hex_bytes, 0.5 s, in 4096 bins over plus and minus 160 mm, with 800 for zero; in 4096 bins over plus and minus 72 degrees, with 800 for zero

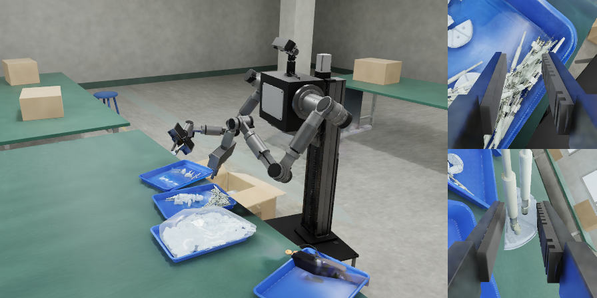R -247 699 1880, -17 19 -97, -55 -83 -6, 19. L -45 754 1711, -28 91 32, 48 -16 86, 22. Camera 864, 0 34 94, 100 0 0

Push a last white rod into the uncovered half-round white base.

800800800800800800FFF51376991384D7259D5C1E
